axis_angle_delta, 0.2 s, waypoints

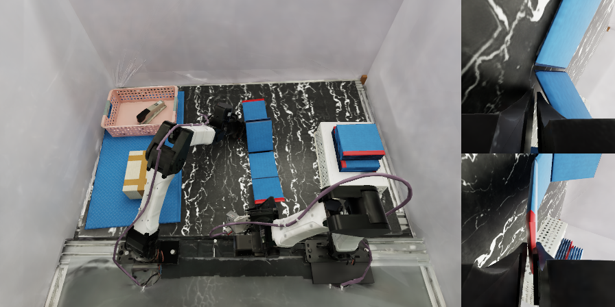R 149 -96 76, 91 8 -40, 40 6 91, 8. L 498 -47 10, 57 -56 -60, 46 -39 80, 0. Camera -200 -12 960, 52 4 -85, 0 -100 -5

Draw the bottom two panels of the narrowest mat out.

right position: -0.7 -0.6 -2.4; rotation: -0.12 -0.96 0.24 0.9; gripper: 0.0
left position: 6.3 1.7 1.9; rotation: -0.47 -0.88 -0.07 2.4
